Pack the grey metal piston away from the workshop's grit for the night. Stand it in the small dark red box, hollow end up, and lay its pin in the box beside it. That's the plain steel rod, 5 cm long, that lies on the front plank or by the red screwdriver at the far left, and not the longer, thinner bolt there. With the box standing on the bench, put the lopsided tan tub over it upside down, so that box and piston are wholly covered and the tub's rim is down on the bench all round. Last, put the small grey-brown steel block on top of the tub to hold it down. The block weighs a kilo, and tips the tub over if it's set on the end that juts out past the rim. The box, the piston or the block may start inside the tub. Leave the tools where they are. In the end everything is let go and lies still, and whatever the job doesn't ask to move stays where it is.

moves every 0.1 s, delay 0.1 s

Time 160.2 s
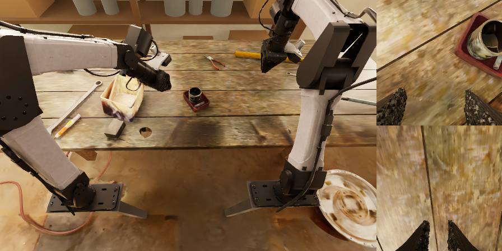C557 R577607384500600500492500400018 L475614371538585537584485448052

L454494490479486516493
L454500488477485517495
L455503485477486516493
L459500486479487515495
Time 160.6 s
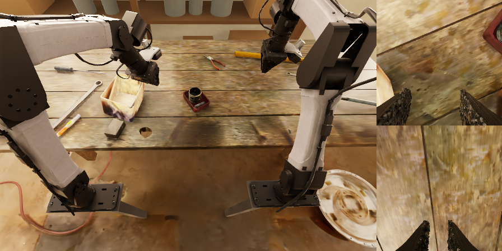C557 R577607384500600500492500400018 L465612371523594526591489460044

L464498487482489513500
L470496488485491511500
L474496488488493509500
L477495490490494508500
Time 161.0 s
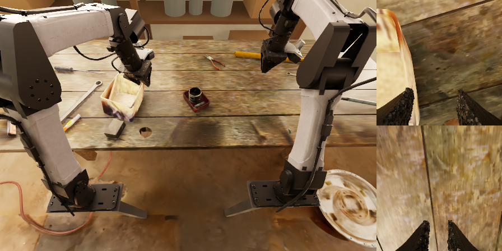C557 R577607384500600500492500400018 L456613369510599511596494472041

L479495492491495507500
L482494494492495506500
L485495495494496504500
L485495495494496504495
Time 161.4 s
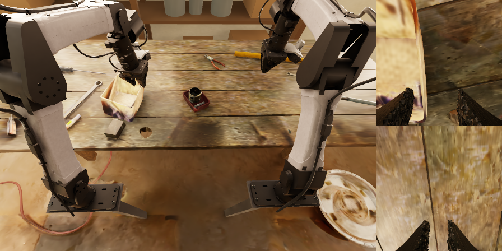C557 R577607384500600500492500400018 L452613368505600506597497475041

L485494495494496505495
L486494497495496504500
L489495496496497503500
L490496496497498502500
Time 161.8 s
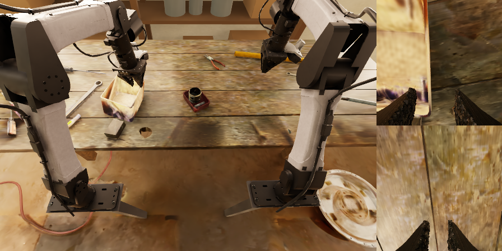C557 R577607384500600500492500400018 L450612368502600502598498478036

L492495497498499502500
L493495498
L493495498
L494496499
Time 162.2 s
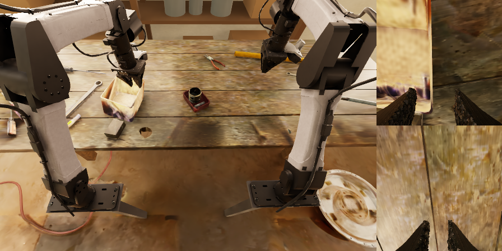C557 R577607384500600500492500400018 L449612367501600501598499479036

L496498499
L498499499
hold
hold
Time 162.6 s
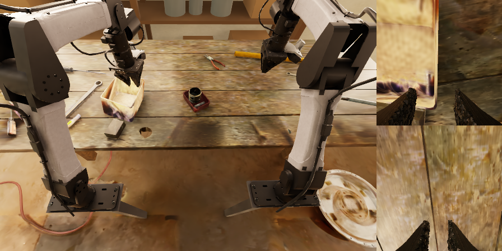C557 R577607384500600500492500400018 L448611367500600500598500480036

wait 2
L501504500
L501508500
L501518499
L501528499
L501534500
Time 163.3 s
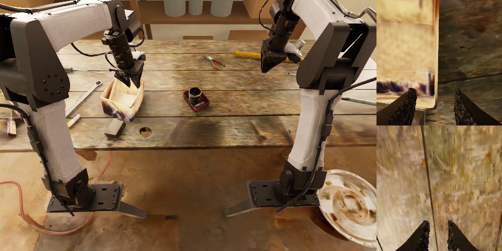C557 R577607384500600500492500400018 L448613366499600498598500480036

L503530505503501499500
L504526508505501499500
L504518509505501499500
L503518508504501499500
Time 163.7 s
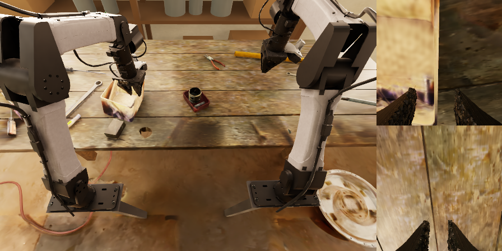C557 R577607384500600500492500400018 L447622364499600497598500480036

L503517507504501499500
L503518505503501499500
L503518504
L503516504
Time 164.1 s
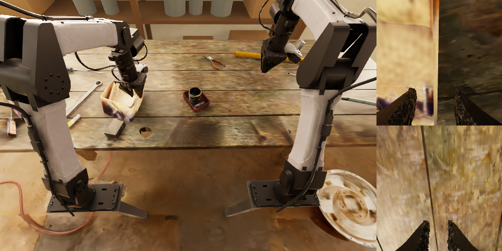C557 R577607384500600500492500400018 L448625365499600498598500480036

L502515504
L502515503
L502513503
L502511502
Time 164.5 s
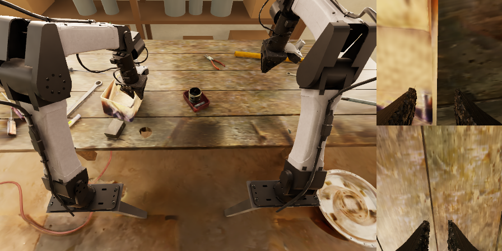C557 R577607384500600500492500400018 L448628365499600498598500479036

L502508503
L502508502
L502507502
L502507502
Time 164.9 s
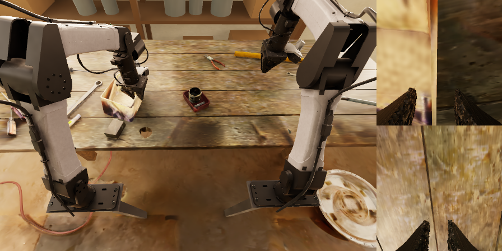C557 R577607384500600500492500400018 L448628366500600499598500479036

L501506501
L501504501
L501502501
hold
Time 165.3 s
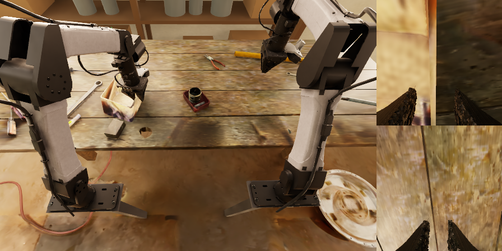C557 R577607384500600500492500400018 L448630366500600500598500479036

hold
hold
hold
L500499499499500500464
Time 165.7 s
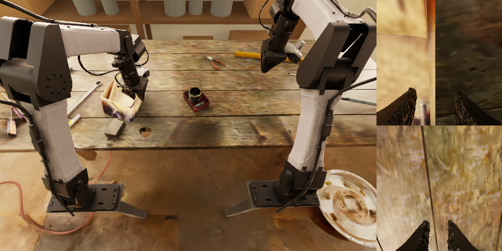C557 R577607384500600500492500400018 L448630366500600500598500479036

L500499499500500500464
L500499499500500500486
L502500499
L503500499
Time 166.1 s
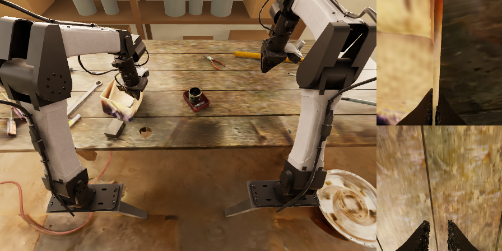C557 R577607384500600500492500400018 L447630366498600501598502479003

L503500499
L503496499
L503493499
L502484499499503498497
L501476499499505498497
L500467498499511498497
L497462496500516499497
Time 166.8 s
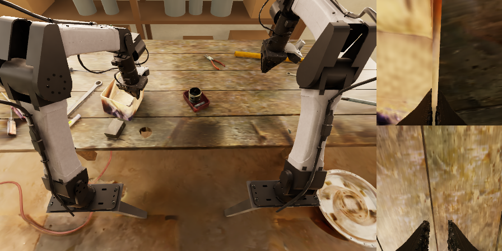C557 R577607384500600500492500400018 L448627367499600500597501475003

L492460494500521500497
L489458493500524501497
L487455494501526500497
L487453494502527500497
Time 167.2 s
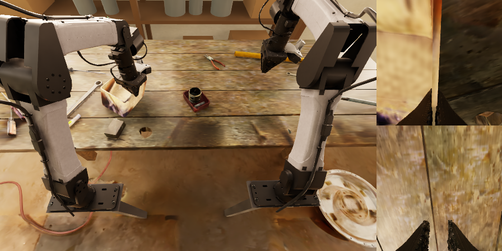C557 R577607384500600500492500400018 L447623366499600498590500457003

L487453493503528500498
L487454492503529500497
L488456493504529499498
L487459493504529499498
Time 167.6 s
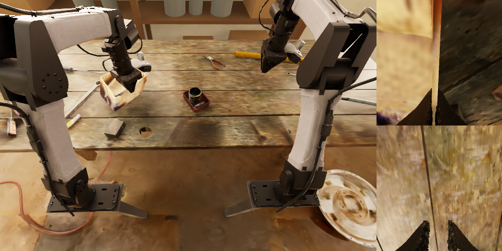C557 R577607384500600500492500400018 L444617365499600497575499434003

L487463493504529499497
L488466493504529499498
L489469494504529499498
L489471495504529499498
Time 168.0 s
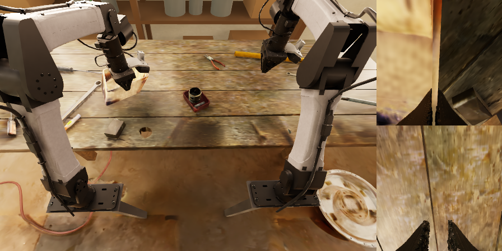C557 R577607384500600500492500400018 L441614364499600496551497414003

L489476494504529499498
L488479494504529499498
L488484493504529499498
L488490493504529499498
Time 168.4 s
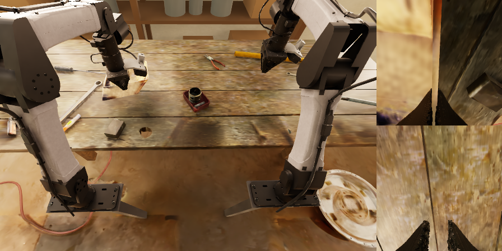C557 R577607384500600500492500400018 L438614363499600496525496403003

L489495495505529499498
L491497500506529499498
L491499503508529498498
L491500505508529498498
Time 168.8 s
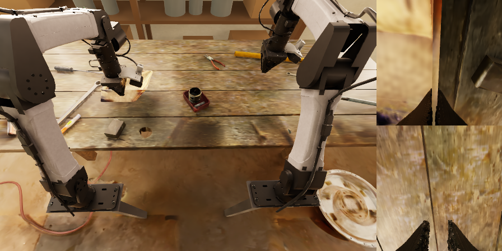C557 R577607384500600500492500400018 L435619360498600492497492400003

L490503504508528498498
L490503506509528498498
L493496507509520499498
L495495509509516499498
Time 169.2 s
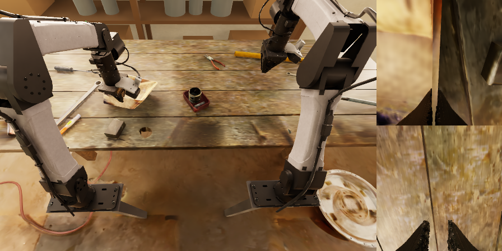C557 R577607384500600500492500400018 L433625359498600492474492404003

L497495509508513498497
L496498506507511499497
L497496504506508499497
L498497502504505499497
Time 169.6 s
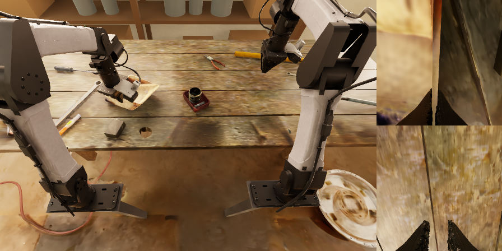C557 R577607384500600500492500400018 L432627360499600497462497408003

L499499500503503499498
L499501499502502499498
L499503498
L499502497
